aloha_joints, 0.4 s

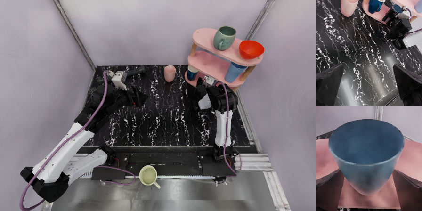R joints 11 129 50 78 51 0, 489 -345 70, 76 -65 0, -65 -76 1, 84. L joints -34 50 55 -22 3 -24, 246 115 311, 76 -57 -29, -44 -80 41, 87. Camera -136 21 855, 51 0 -86, -2 -100 -2
[-0.591, 0.873, 0.960, -0.392, 0.045, -0.426, 1.00, 0.191, 2.250, 0.872, 1.370, 0.895, -0.002, 0.96]

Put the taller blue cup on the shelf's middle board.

[-0.591, 0.873, 0.960, -0.392, 0.045, -0.426, 1.00, 0.186, 2.252, 0.869, 1.380, 0.874, -0.004, 0.97]
